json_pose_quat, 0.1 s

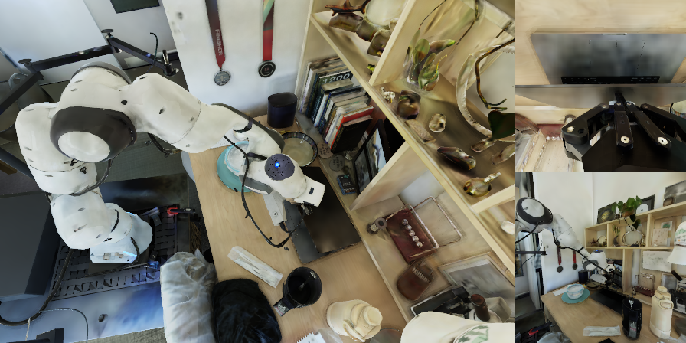R 647 -20 138, 36 5 -93, -15 99 0, 0. Camera 415 -328 954, 9 50 -86, 98 -18 0
{"arm": {"position": [0.647, -0.020, 0.138], "rotation": [0.183, -0.072, 0.980, 0.012], "gripper": 0.000}}

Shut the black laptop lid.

{"arm": {"position": [0.625, -0.022, 0.097], "rotation": [0.170, -0.081, 0.982, 0.011]}}
